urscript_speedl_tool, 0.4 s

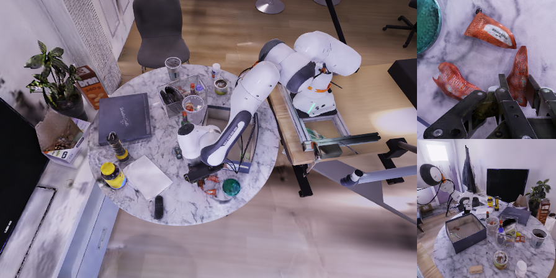R -33 1117 450, 15 95 -27, -92 3 -40, 26. Camera 1136, 0 85 53, 100 0 0

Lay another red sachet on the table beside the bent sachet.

speedl(in_tool([-0.001, -0.001, 0.000, 0.00, -0.01, 0.00]), a=5)
rq_move(255)
